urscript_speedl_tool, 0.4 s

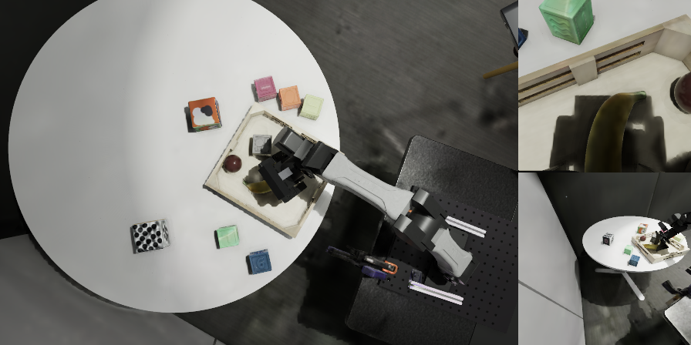R 50 1047 33, -54 74 -40, -57 2 82, 73. Camera 1073, -1 100 5, 100 1 0

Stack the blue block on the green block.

speedl(in_tool([0.141, -0.081, -0.103, -0.15, 0.05, 0.04]), a=5)
rq_move(0)
